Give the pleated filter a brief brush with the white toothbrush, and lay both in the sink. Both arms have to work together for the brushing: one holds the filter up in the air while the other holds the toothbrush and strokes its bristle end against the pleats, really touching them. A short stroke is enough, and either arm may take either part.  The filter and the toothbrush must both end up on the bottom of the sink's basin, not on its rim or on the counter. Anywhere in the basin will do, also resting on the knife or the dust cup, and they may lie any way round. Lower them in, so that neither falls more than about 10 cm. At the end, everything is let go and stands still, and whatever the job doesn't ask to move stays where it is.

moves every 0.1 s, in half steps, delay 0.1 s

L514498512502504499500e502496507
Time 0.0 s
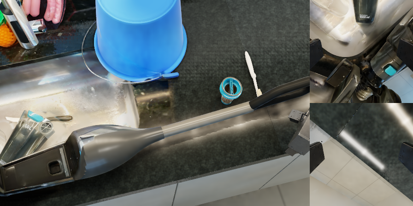C567 R595773336500600498557502582094e646748322 L378758322499600497586499449094e365736279

L554492542505514495500e513482524
L609480576510526492500e526462547
L657470593515538489500e538444563
L693460594515544487500e549428571
L716456578515544487500e556414575
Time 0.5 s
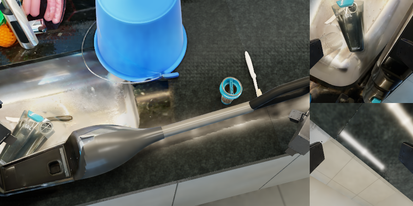C567 R595773336500600498557502582094e646748322 L406752340508599506572499430094e371727289

L721458557513544489500e561406570
L710466534511540490500e566404561
L686474514510534492500e563410548
L649484503507526496500e555420536
L606494497504518499500e545436525
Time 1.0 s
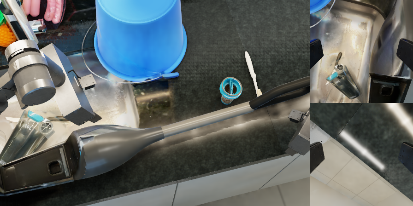C567 R595773336500600498557502582094e646748322 L461742350522597512542501409094e386704305

L558498497502510500500e528462513
L518502500e511486505
L502504500
L498506500
L498504500
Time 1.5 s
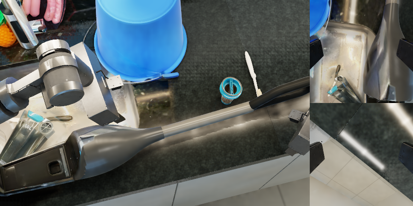C567 R595773336500600498557502582094e646748322 L473741350523597511536503407094e392697308

L498504500
L498506501
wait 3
L512506503501500496500e504508499
L546520513505500487500e513530499
L587538523508500475500e524558493
L621546529510500465500e536582488
L641546530512500458500e544600480
L652538526515500454500e550608471
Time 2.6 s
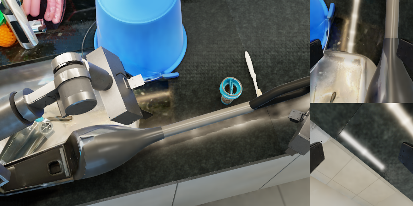C567 R595773336500600498557502582094e646748322 L494749356543588518536502407094e397710306

L651526522516498452500e554608464
L640512515516496452500e553602457
L621500510517496457500e550592454
L596492504515498464500e545574457
L568490500510498474500e535554465
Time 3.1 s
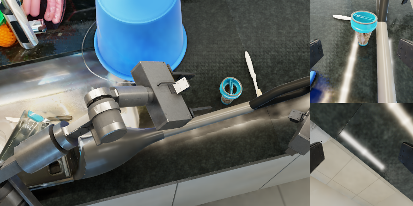C567 R595773336500600498557502582094e646748322 L533752361576556532539500408094e411736296

L539492499506498483500e522532478
L515498499501498494500e508512492
hold
hold
hold
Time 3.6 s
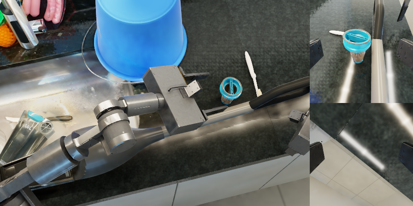C567 R595773336500600498557502582094e646748322 L538751361580549535540500408094e415742292

hold
L509508506e506500499
L532524520501498496500e525502498
L554540531501496494500e546502497
L564550534501494496500e557500495
L559544529501496496500e553498494
L539528516503498497500e534500496
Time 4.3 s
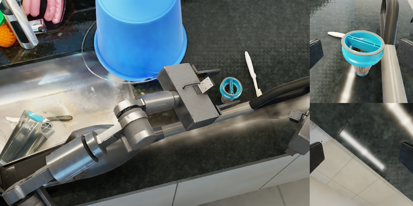C567 R595773336500600498557502582094e646748322 L550761369580546538544500410094e424742292

L516510504e513500497
hold
hold
hold
hold
L500500500500500500460
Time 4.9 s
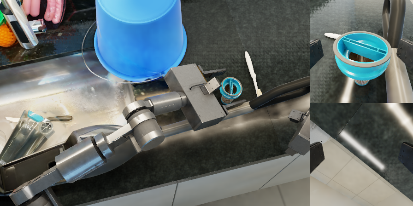C567 R595773336500600498557502582094e646748322 L552763370580545539544500410094e427742291

L500500502500500500460
L500500500500500500460
L500500500500500500460
L500500500500500500460
L500500500500500500460
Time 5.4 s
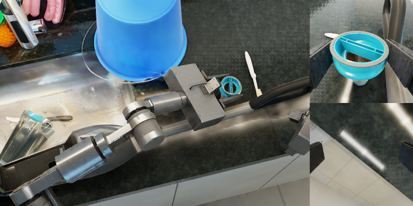C567 R595773336500600498557502582094e646748322 L552762370580545539544500410060e427742291

L500500500500500500460
L500488500
L500476500
L500482500e519510488
L496480499e520516484
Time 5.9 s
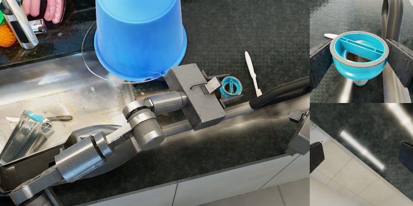C567 R595773336500600498557502582094e646748322 L552760370580546539544500410060e427742291

L493478494
L491478494
L489476495
L486476497
L492484498e505504495
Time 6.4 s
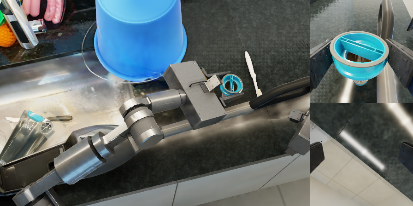C567 R595773336500600498557502582094e646748322 L551754368580545538543500410060e429743290

L498494500e510506494
hold
hold
hold
L487498503498500501490e493498502
L452488511493500502490e471492509
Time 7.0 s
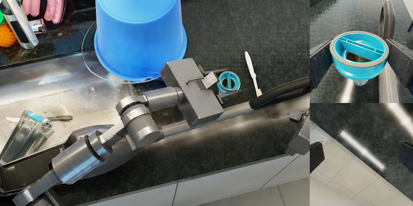C567 R595773336500600498557502582094e646748322 L549752368580546539544499410060e427743290

L409472519489500502490e442486517
L371448523489500502490e416476523
L345422510489504502490e399464525
L329394492493510502490e387452524
L325370468498516501490e382442521
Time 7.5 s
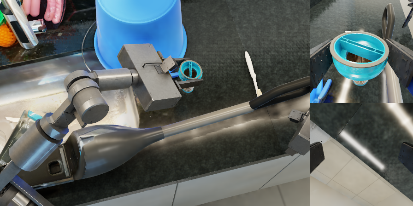C567 R595773336500600498557502582094e646748322 L518738370580550532541492409060e409737295

L328358444505520503490e384436513
L339362424513522507490e390434504
L356376414517522508490e402436499
L380400416517520508490e417444494
L410430429514516510490e438456491
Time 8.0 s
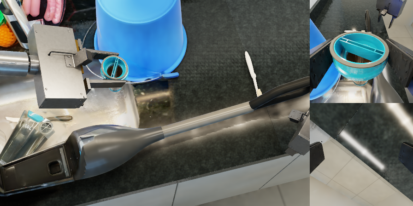C567 R595773336500600498557502582094e646748322 L476703352583553520522502403060e381722297

L449460457511510507490e466472496
L481486485e488492497
L497498497
hold
hold
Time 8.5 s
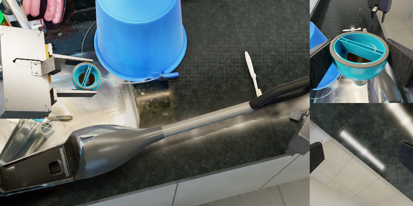C567 R595773336500600498557502582094e648747321 L466695344582555519516509402060e373716296

hold
R512492517505514503500e520494494
R545464562521550515500e567474479
R589426608537582525500e613452457
R626392627547594528500e631434443
R632378610547584526500e617432440
R597408566533552516500e577452455
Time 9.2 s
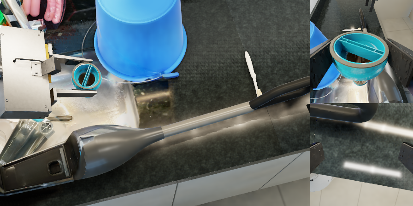C567 R614754359488594531594500534094e667738314 L466695344582555519516509402060e374716296

R540464524513518505500e527482482
R507494504
hold
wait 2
R497500505e495502505
R489500520501502502500e482510514
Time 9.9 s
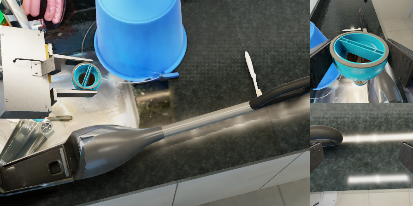C567 R623746365490590543598502519094e675733309 L466695344582555519516509402060e374716296

R480500539503502505500e466520523
R470500555505502505500e449528533
R459502568504504507500e431532541
R451508575504506507500e417536546
R443514577502506507500e402538547
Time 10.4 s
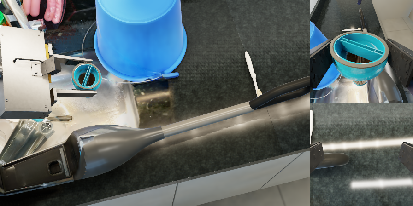C567 R616747378488588546599505516094e662739317 L466695344582555519516509402060e374716296

R437518573499506506500e390534546
R430524568497506503500e381530543
R422530558494504501500e372528537
R419536546490502500500e369520530
R414538535488500497500e372514521
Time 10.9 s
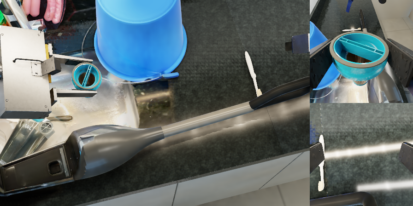C567 R599754397488589544599508511094e631747327 L466695344582555519516509402060e374716296

R413540520487498495500e375510513
R416538509487496493500e381504506
R422534500487494493500e393500501
R432528494487494493500e408496498
R443522490489496493500e425494496
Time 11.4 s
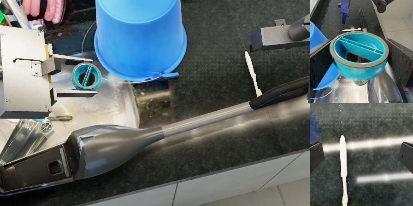C567 R578764400493594532599503513094e601749330 L466695344582555519516509402060e374716296

R457516490491496494500e446496495
R475508492495496497500e468496496
R490502498e488500497
hold
hold
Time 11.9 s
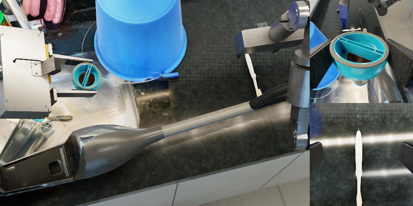C567 R570767399495596527599500516094e590749329 L466695344582555519516509402060e374716296

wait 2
R498512500500500500460
R498522500500500500460
R498522501502500500465
R496522499500500500480
R498520500500502500493
